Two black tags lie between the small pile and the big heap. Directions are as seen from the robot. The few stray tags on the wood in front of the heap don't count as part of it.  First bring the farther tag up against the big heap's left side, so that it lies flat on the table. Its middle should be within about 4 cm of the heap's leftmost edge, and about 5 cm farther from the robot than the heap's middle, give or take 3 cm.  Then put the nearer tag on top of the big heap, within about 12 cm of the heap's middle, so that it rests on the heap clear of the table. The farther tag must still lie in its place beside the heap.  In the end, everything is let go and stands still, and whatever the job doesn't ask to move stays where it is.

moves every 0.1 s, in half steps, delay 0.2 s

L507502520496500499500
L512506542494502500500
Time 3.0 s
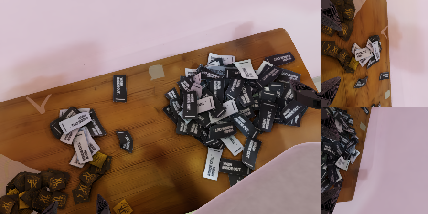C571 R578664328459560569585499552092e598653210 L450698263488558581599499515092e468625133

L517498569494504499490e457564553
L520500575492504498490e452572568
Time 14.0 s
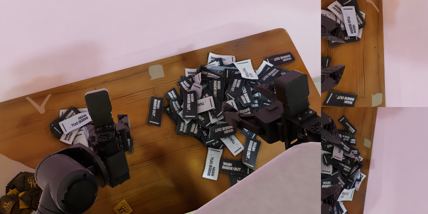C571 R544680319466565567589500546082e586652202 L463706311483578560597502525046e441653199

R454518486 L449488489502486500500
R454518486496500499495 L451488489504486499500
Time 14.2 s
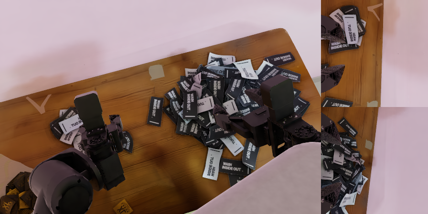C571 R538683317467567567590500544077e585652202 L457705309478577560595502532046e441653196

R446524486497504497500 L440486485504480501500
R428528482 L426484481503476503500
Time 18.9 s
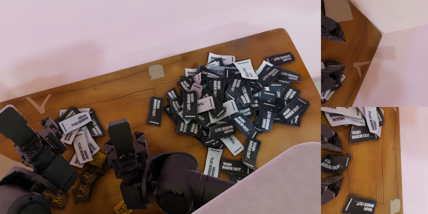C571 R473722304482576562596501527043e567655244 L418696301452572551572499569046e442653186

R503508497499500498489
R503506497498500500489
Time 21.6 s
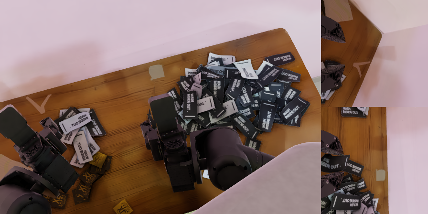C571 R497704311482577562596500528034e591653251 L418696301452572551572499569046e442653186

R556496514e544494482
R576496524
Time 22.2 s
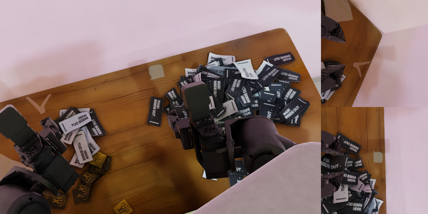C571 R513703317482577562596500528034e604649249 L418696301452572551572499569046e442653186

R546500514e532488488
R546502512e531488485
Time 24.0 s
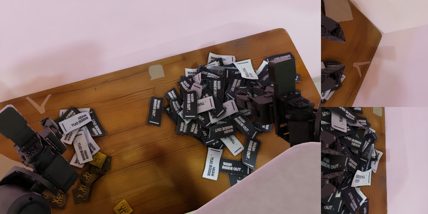C571 R558706332482576562596501528034e635628245 L418696301452572551572499569046e442653186

R515514504
R514512503
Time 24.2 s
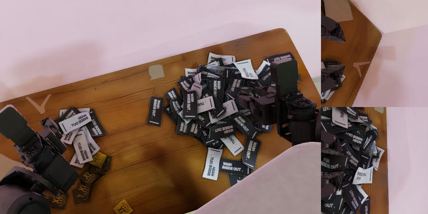C571 R559708332482577562596501528034e636628244 L418696301452572551572499569046e442653186

R512510501
R510510501
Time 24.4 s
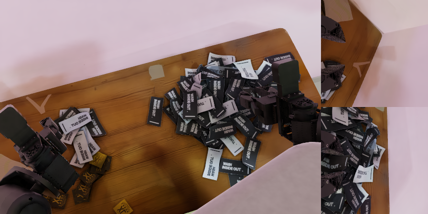C571 R560709333482577562596500528034e636628244 L418696301452572551572499569046e442653186

R510510501
R510510502
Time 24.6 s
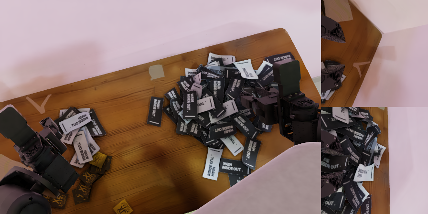C571 R561710333482577562596500528034e636627244 L418696301452572551572499569046e442653186

R508508500
R504504499
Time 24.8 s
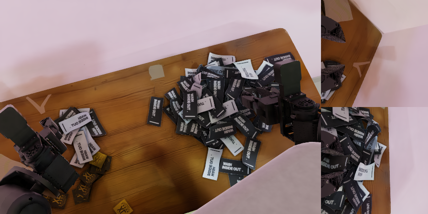C571 R562710333482577562596500528034e636627244 L418696301452572551572499569046e442653186

hold
hold
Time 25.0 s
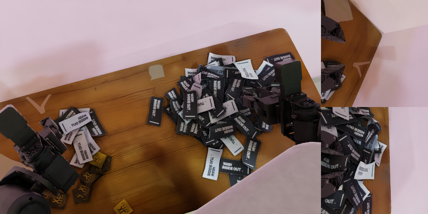C571 R563711333482577562596500528034e636627244 L418696301452572551572499569046e442653186

hold
R502502499500500500514
R500502498500500500513
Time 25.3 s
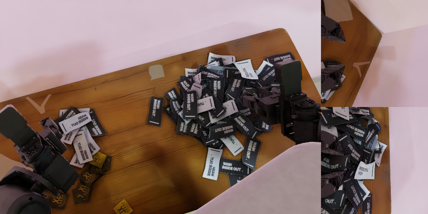C571 R563711333482577562596500528034e636627244 L418696301452572551572499569046e442653186

R500502500500500500511
hold
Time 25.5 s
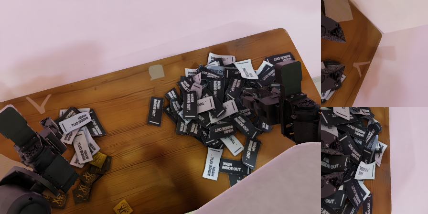C571 R563711333482577562596500528039e636627244 L418696301452572551572499569046e442653186

hold
hold
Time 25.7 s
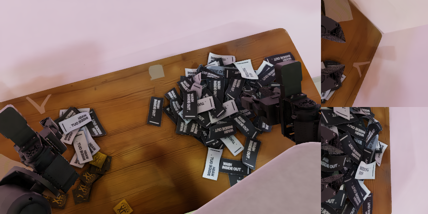C571 R563711333482577562596500528046e636627244 L418696301452572551572499569046e442653186

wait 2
R500476500
R500452500
R503422497502500499512
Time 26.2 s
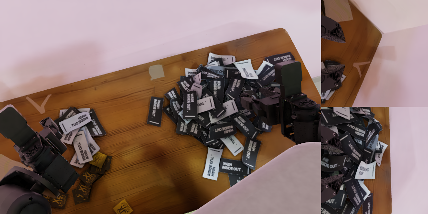C571 R563711333482577561596500528046e636627244 L418696301452572551572499569046e442653186

R505410487500500498512
R505414479500498500521
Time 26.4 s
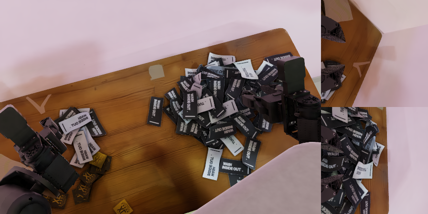C571 R563705333482577562596500527048e638624245 L418696301452572551572499569046e442653186

R507422479502498500516
R506458483500500498510e515476491
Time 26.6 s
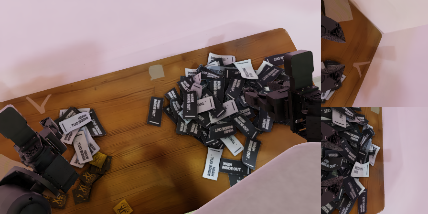C571 R563696331482577562596500527057e642619245 L418696301452572551572499569046e442653186

R504488493e502502490
hold
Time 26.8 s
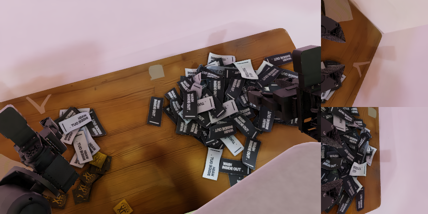C571 R564689329482576562596500528068e644614246 L418696301452572551572499569046e442653186

hold
hold
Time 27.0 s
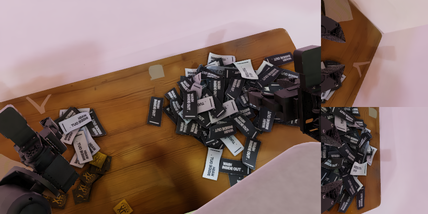C571 R564689329482577562596500528070e644614245 L418696301452572551572499569046e442653186

hold
hold
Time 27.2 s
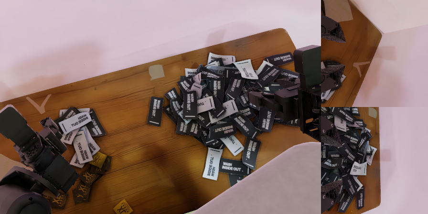C571 R564689329483577562596500528070e644614245 L418696301452572551572499569046e442653186

hold
hold
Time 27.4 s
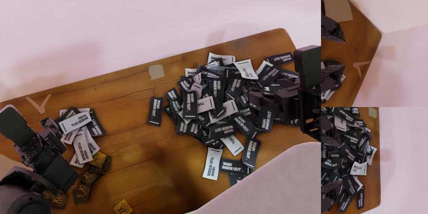C571 R564689329483577562596500528070e644614245 L418696301452572551572499569046e442653186

hold
hold
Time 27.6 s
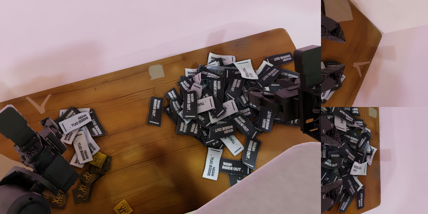C571 R564689329483577562596500528070e644614245 L418696301452572551572499569046e442653186

hold
hold
